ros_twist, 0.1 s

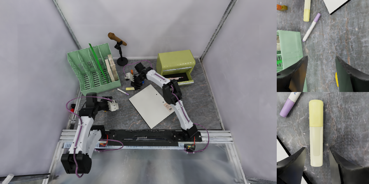R 404 74 29, -5 62 -78, 100 6 -1, 42. L 220 227 131, 53 -63 -57, -80 -14 -58, 47. Camera -165 7 948, 49 3 -87, 1 -100 -3

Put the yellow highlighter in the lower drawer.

right_twist: {linear: {x: 0.004, y: 0.000, z: 0.003}, angular: {x: 0.00, y: 0.00, z: 0.00}}
right_gripper: {position: 0.000}
left_twist: {linear: {x: 0.000, y: 0.000, z: 0.000}, angular: {x: 0.00, y: 0.00, z: 0.00}}
left_gripper: {position: 0.048}
